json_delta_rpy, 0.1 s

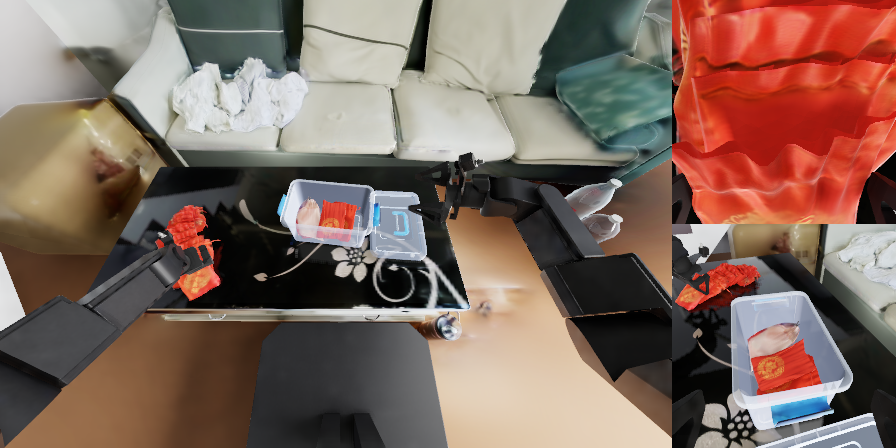R 543 -166 289, 31 91 -29, 95 -33 0, 99. L 437 489 46, 20 24 -95, 56 -82 -9, 98. Base. Camera 217 27 696, 50 1 -86, 0 -100 -1

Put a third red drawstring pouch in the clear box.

{"left": {"position": {"x": 0.4, "y": 0.0, "z": -0.6}, "rotation": {"roll": 0.0, "pitch": -0.1, "yaw": -0.3}, "grip": 0.94}}
